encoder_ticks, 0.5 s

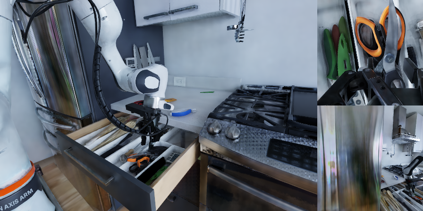R joints -7 15 2 -134 -3 132 3, 424 -39 -59, -33 -1 -94, 11 99 -5, 51. Camera 37 -498 336, 68 65 -34, 67 -73 -7
1972,2220,2074,524,2017,3549,2079,51

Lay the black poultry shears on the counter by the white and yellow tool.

1965,2287,2076,531,2028,3615,2068,51
